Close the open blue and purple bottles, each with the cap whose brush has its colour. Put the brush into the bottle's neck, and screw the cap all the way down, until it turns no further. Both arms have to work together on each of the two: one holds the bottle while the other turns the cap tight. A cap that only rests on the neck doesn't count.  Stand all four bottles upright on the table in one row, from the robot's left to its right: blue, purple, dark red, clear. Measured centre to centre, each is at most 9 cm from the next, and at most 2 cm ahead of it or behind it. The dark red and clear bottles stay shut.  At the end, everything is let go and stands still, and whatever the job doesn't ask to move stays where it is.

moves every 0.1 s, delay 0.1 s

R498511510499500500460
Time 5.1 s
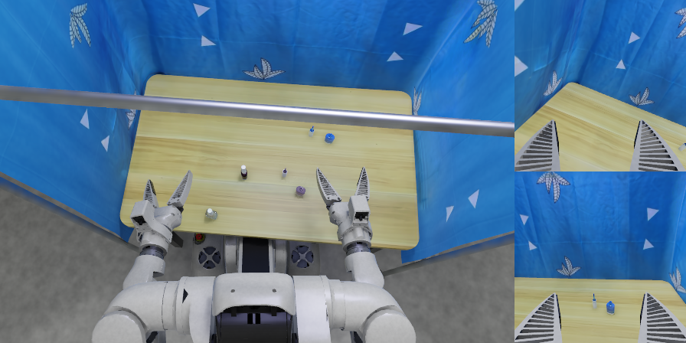C571 R553764344496533594600503504119e537727181 L429771339502539592594467512119e444725177

R496522520499500500460
R493538536498499499460
R492549546497498498460
R491553552496498498467
R491551553496498498491
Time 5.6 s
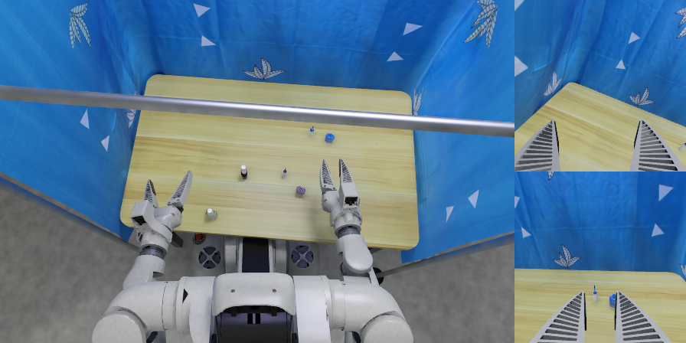C571 R549783357495538592600502505037e540744195 L429771339502539592594467512119e444725177

R491550553496498498500
R491551554495498498500
R492547555495498498500
R493542555496498498500
R496527543498498498500
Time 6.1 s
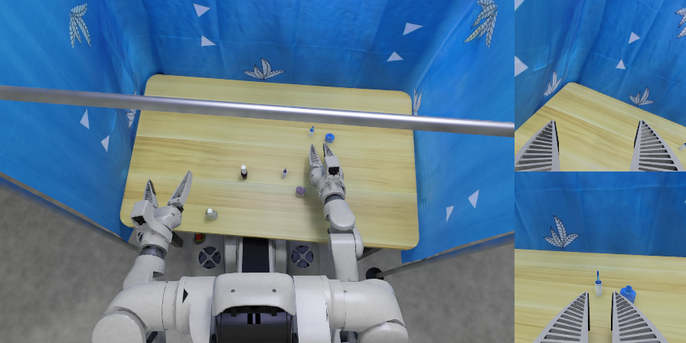C571 R544810382492547588600501508033e541762221 L429771339502539592594467512119e444725177

R499514532
R499504517
R498499507
R499498502
hold
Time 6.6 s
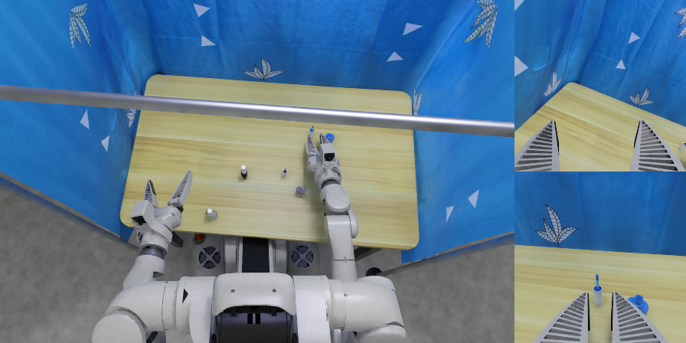C571 R543815392492548587600500509033e542766234 L429771339502539592594467512119e444725177

hold
R497503506
R494507512
R496508516
R498507518
R499505514
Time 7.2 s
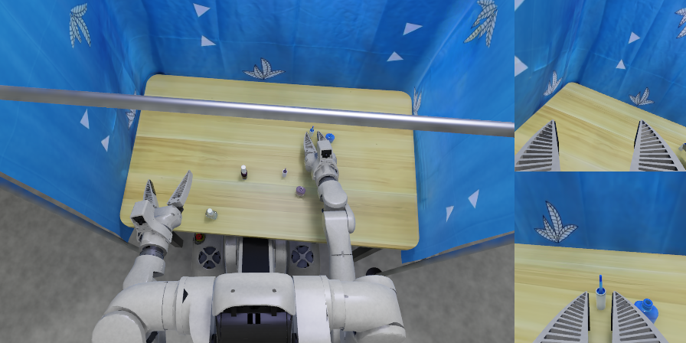C571 R542818396492549587599499510033e541767238 L429771339502539592594467512119e444725177

R500502509
R500501504500501500467
R500500502500501500467
R500500501500500500486
R501500500500500500486
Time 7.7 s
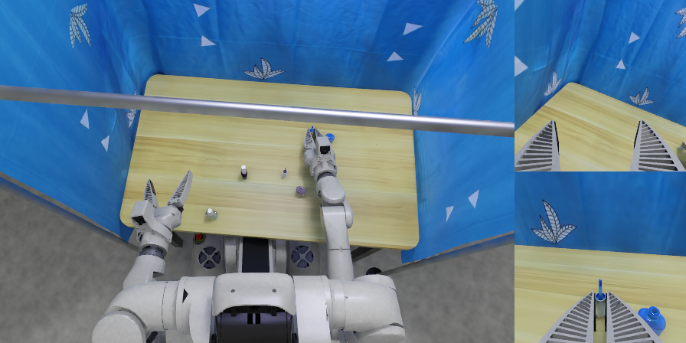C571 R541819400492548587600499510015e541767241 L429771339502539592594467512119e443725177

R501500500500500500486
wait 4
R500487500500500501490 L514504503503505500460
R500474500501499503490 L529509506505509500460
R486462491505492520490 L550516510512520500460e453515508
R472459481508485536490 L564520512517529500460e441530521
R465466471505482540490 L570522512520535498465
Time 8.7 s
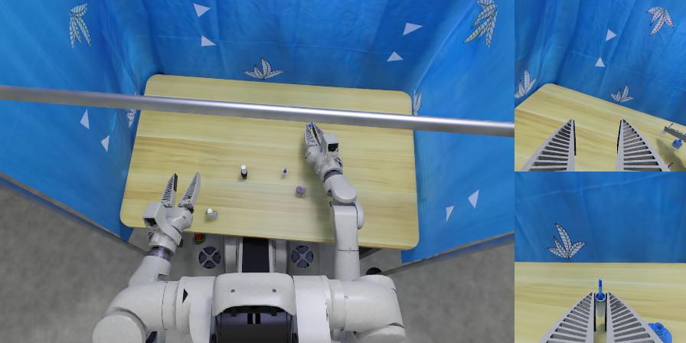C571 R537807398476541588597519518015e543767241 L444776342521528594594467489055e434730181

R459475468500481541490 L570520515522537495490
R456480466494479540490 L562514521521535493500
R456479467490477539490 L557508527519532492500
R455477468486475536490 L538500527513520495500
R455477468483474534490 L521494526507508498500
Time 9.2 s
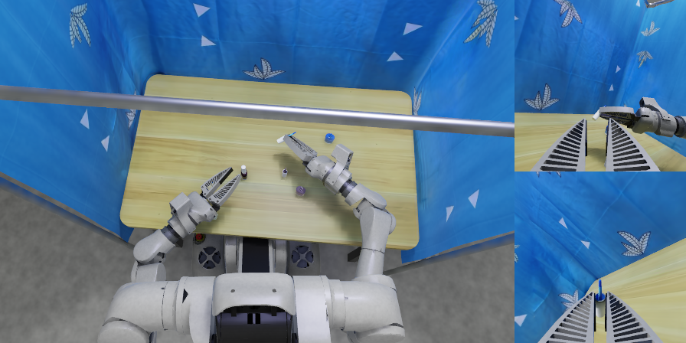C571 R514794380426510567548578541015e551768247 L478785349572495569566471430031e414754209

R454476469482474529490 L510494514503502499500
R456475470482476525490 L503497505
R470479480487484516490
R482485488492490509490e512496514
R490491494497495504490e511498505
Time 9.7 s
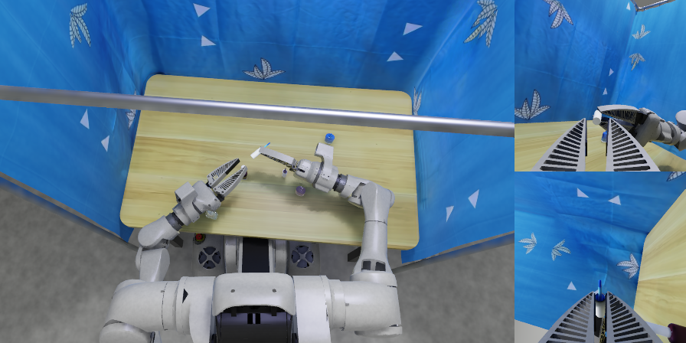C571 R493783365407488534497597524014e558767265 L481784354575491566562473426031e413759219

hold
hold
hold
hold
hold
hold
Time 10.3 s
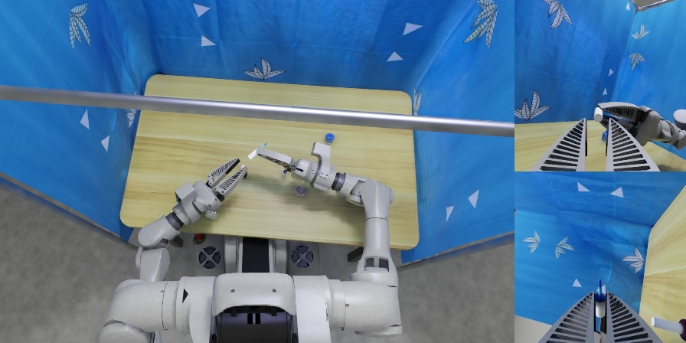C571 R492782364406487532494597522014e560766266 L481784354575491566562473426031e413759219

L506499505
L512498510
L514497514
L515498515
L511499512
L507500508
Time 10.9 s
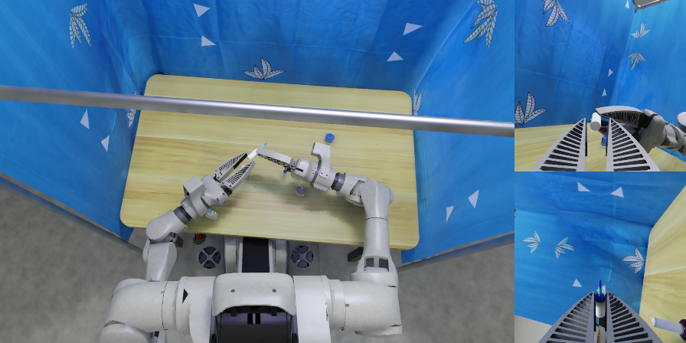C571 R492782364406487532494597522014e560766266 L488782359575491566562474426031e415761222

L502501504500500499495
L500502502499500499495
hold
hold
hold
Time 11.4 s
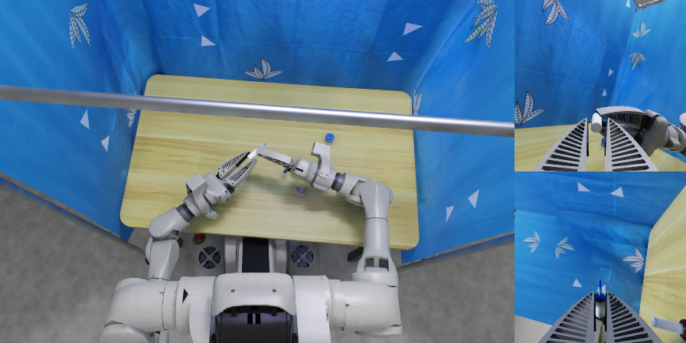C571 R492782364406487532494597522014e560766266 L489783360575491565562474426026e415762224

hold
L499499501500500500495
L499499501500500500495
hold
hold
hold
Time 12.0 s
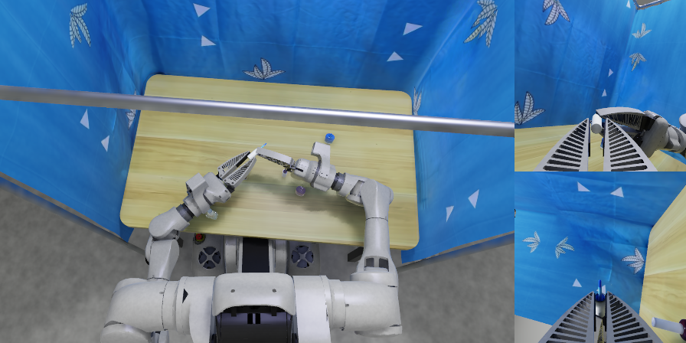C571 R492782364406487532494597522014e560766266 L489782360575491565561473426021e415762224

hold
L500500500500500500479
L500500500500500500479
L501500499500500500486
L501500499500500500486
L501500499500500500486
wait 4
R501501500500500500523
R501501500500500500523
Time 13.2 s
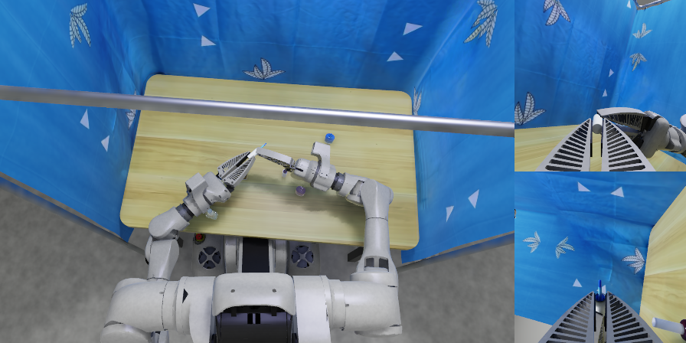C571 R492782364406487532494597522015e560766266 L489782360575491566562473426015e415762224

R500500500500500500520
hold
hold
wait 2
R514502495 L488502490
R528504490 L475504480
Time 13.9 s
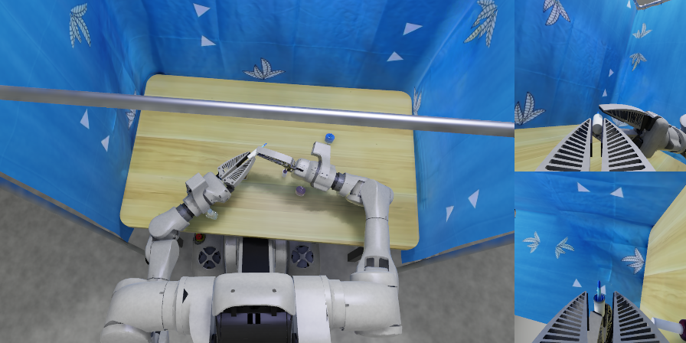C571 R492782364406487532494597522035e560766266 L489782360575491566562473426015e415762224

R543515492508514488500 L457504471487492503490
R551522496516528476500e499504409 L448505465474484505490
R551527495517533470518e483498395 L447507458465480504490
R554532498515534466518 L448508459463477502490
R557534505511533462510 L450506461466477499490
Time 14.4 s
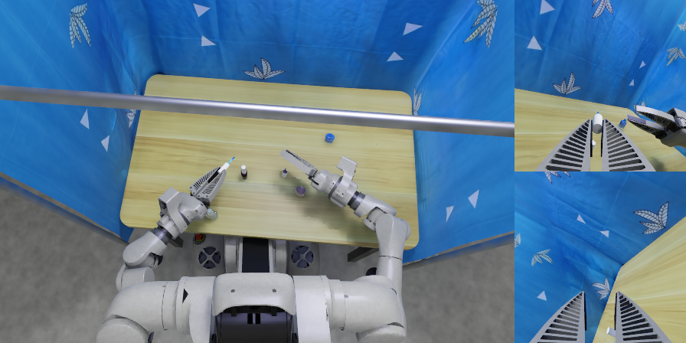C571 R514788365419503558530588538043e562767240 L466783348560515579576458450015e412746198

R559533509507532460500 L450504463469478498490
R558533514501530458500 L463502473479484498490
R557533518496529458500 L478500481489491498490
R552532526489525461500 L488500492496496499490
R546532531484523465500 L497500498
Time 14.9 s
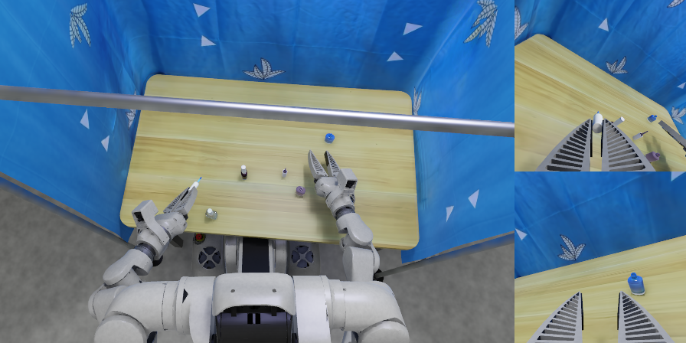C571 R544807373478537590594533509052e544760214 L444785333534549580583444499015e426735183

R528520531489514479500 Le491496499
R511511528495506491500 Le489495499
R505506515498502497500
R501502506
hold
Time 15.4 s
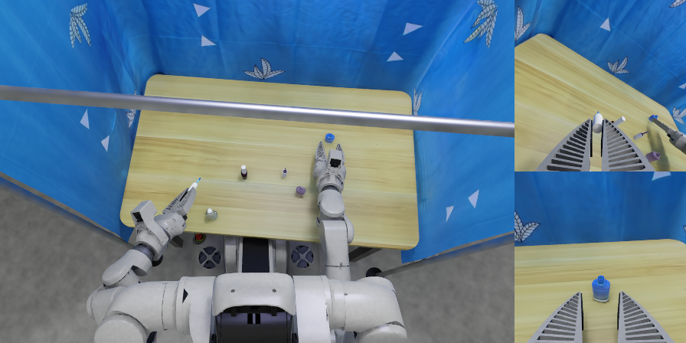C571 R556817385513553584599499485052e537765230 L443785333534550580583444500015e424733183

R501502499
hold
hold
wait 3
R502506507
R504511515
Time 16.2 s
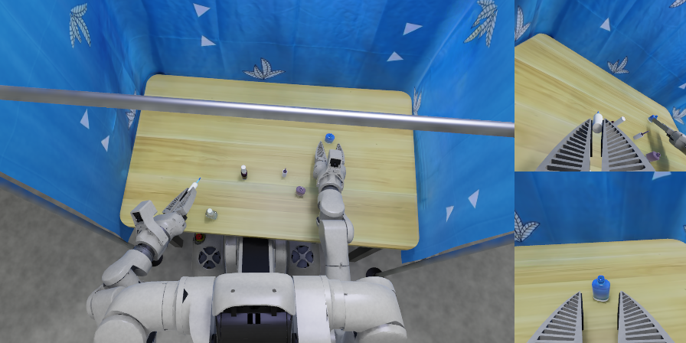C571 R556818385513553584599499485052e537765231 L443785333534550580583444500015e424733183

R505511523
R503510525
R502506520
R501502514
R500499508501499500460
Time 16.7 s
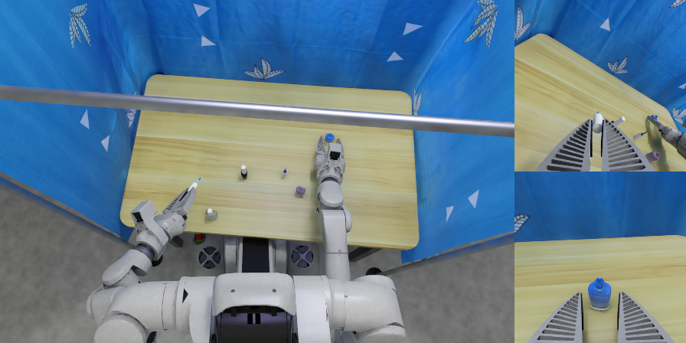C571 R558825393513554583599499485052e538766239 L443785333534550580583444500015e424733183

R500498504501499500460
R500498502501500500467
R500498501501500501469
R500498501501500501469
R499498501501500500469
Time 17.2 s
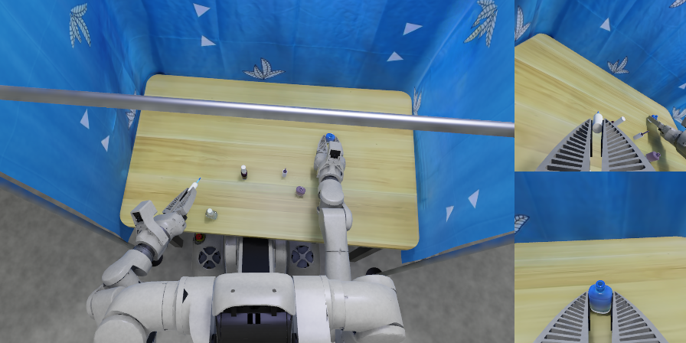C571 R558825395513553584599499485032e538767240 L443785333534550580583444500015e424733183

R498499501
hold
hold
hold
hold
hold
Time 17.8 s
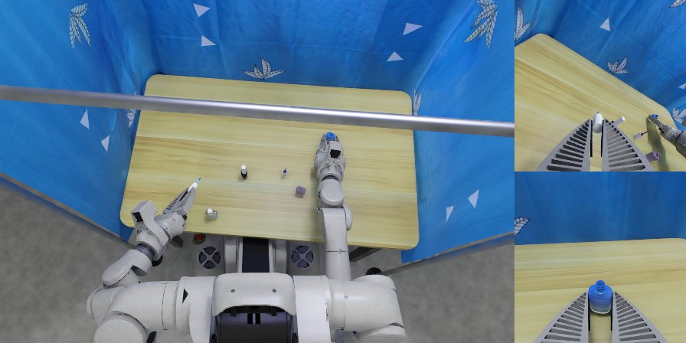C571 R558824395513552584599499485032e538767240 L443785333534550580583444500015e424733183

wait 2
R500486499499499500490 L514508495500501492490
R500473499499498499490 L527516490500501485490
R487456495499489492490 L526520488499501485490
R474447490498480484490 L521518489499501487490
R462453483499475479490 L510511494499501493490
